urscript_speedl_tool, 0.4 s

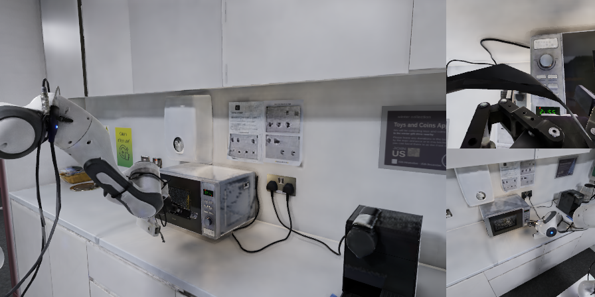R -132 390 1058, 67 47 57, -65 0 76, 88. Camera 551, 0 13 99, 100 1 0

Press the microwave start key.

speedl(in_tool([0.000, 0.000, 0.000, 0.00, 0.00, 0.00]), a=5)
rq_move(0)
